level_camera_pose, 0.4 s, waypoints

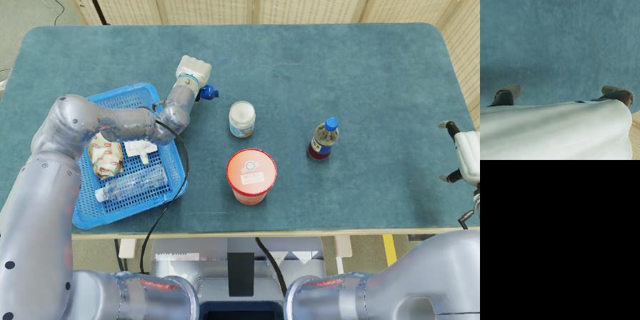R 463 667 343, -12 88 45, -6 -46 89, 104, tips -5 74 138, -12 162 141, -21 84 90, -36 87 74, -51 84 64. L -109 781 588, 13 99 0, 22 -2 97, 29, tips 9 95 117, 29 121 145, 29 83 90, 42 89 75, 56 85 62. Camera 841, 1 90 43, 100 -1 0
R616667336488588545494454589104t500500500i500500500m500500500r500500500l500500500 L473695397513599500522498597029t500500500i500500500m500500500r500500500l500500500

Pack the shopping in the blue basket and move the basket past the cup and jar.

L454674386511599496550497586000
